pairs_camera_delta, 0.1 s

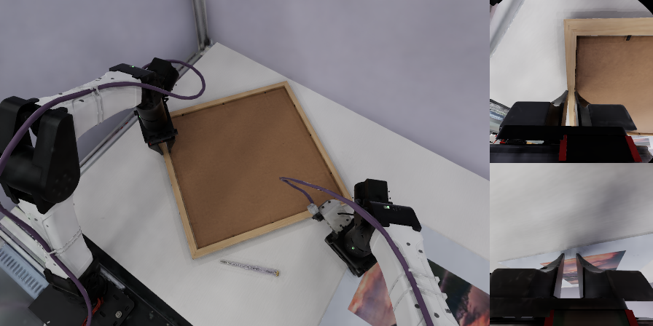R 255 233 715, 1 46 89, 79 -55 28, 26. L -213 -40 826, -10 33 94, 94 -28 20, 15. Camera 756, 0 -45 -89

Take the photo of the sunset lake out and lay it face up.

R: position x=-7 y=-9 z=-3 rotation rx=+2.5 ry=-2.2 rz=+0.6 grip=+1 | L: position x=+1 y=+6 z=+8 rotation rx=+1.1 ry=+1.4 rz=-2.4 grip=-15
